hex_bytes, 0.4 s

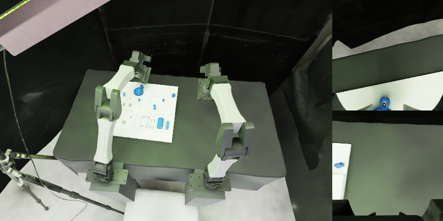R 204 780 538, 2 87 50, 100 1 -6, 40. L -142 872 726, 16 83 53, 95 2 -32, 51. Camera 932, 1 86 52, 100 -1 0

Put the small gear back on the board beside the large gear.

8008008008008008007747F77FC807800800800518
